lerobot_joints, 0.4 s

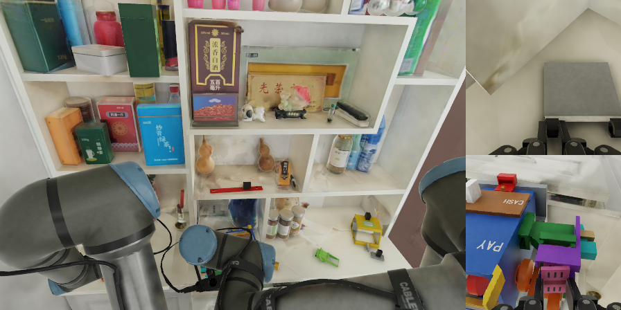R joints -17 -99 -113 -53 55 242, 422 104 168, 55 -10 -83, -11 98 -19, 25. L joints -64 -122 -120 5 100 -13, 611 504 17, 44 39 -81, 67 -74 0, 14. Camera -95 108 817, 86 -9 -50, -8 -100 3
{"right_j1.pos": -17.0, "right_j2.pos": -98.9, "right_j3.pos": -113.4, "right_j4.pos": -53.4, "right_j5.pos": 54.7, "right_j6.pos": 242.3, "right_grip.pos": 28, "left_j1.pos": -64.0, "left_j2.pos": -122.0, "left_j3.pos": -120.3, "left_j4.pos": 5.4, "left_j5.pos": 99.7, "left_j6.pos": -13.4, "left_grip.pos": 15}

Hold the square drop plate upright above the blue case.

{"right_j1.pos": -17.0, "right_j2.pos": -99.1, "right_j3.pos": -113.9, "right_j4.pos": -52.6, "right_j5.pos": 54.6, "right_j6.pos": 242.3, "right_grip.pos": 0, "left_j1.pos": -64.0, "left_j2.pos": -122.0, "left_j3.pos": -120.4, "left_j4.pos": 5.4, "left_j5.pos": 99.7, "left_j6.pos": -13.4, "left_grip.pos": 0}
